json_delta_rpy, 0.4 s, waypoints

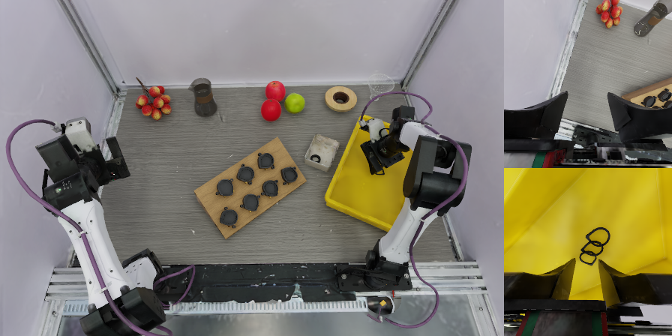R 354 -395 26, 26 9 -96, 46 -89 4, 50. L 235 406 253, 75 19 -63, 29 -96 5, 84. Camera -173 15 951, 50 1 -87, -1 -100 -2

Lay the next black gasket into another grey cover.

{"right": {"position": {"x": 2.0, "y": -1.1, "z": -6.6}, "rotation": {"roll": 0.0, "pitch": -0.4, "yaw": 0.2}, "grip": 0.59}}
